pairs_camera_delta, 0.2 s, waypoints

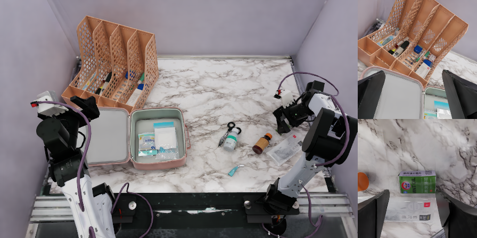R 458 28 1052, -23 23 95, 82 -49 32, 70. L -320 -50 785, -13 -83 54, 91 -32 -27, 89. Camera 968, 1 -50 -87

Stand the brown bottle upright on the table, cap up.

R: position x=-14 y=-1 z=-25 rotation rx=-4.5 ry=+6.2 rz=+10.7 grip=-1 | L: position x=+0 y=+0 z=+0
